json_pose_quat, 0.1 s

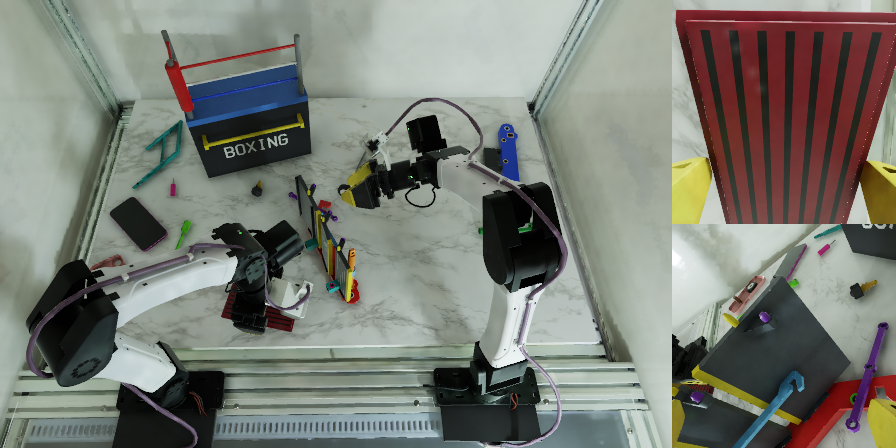R 368 -45 162, -5 95 -32, 80 -15 -58, 93. L 148 134 71, 0 0 -100, -98 22 0, 75. Camera -170 -5 946, 50 -1 -87, -1 -100 1
{"right": {"position": [0.368, -0.045, 0.162], "rotation": [0.530, -0.719, -0.377, -0.245], "gripper": 0.093}, "left": {"position": [0.148, 0.134, 0.071], "rotation": [0.001, 0.626, -0.780, -0.002], "gripper": 0.075}}

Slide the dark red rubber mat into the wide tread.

{"right": {"gripper": 0.092}, "left": {"position": [0.185, 0.121, 0.110], "rotation": [0.075, 0.652, -0.745, 0.117], "gripper": 0.035}}
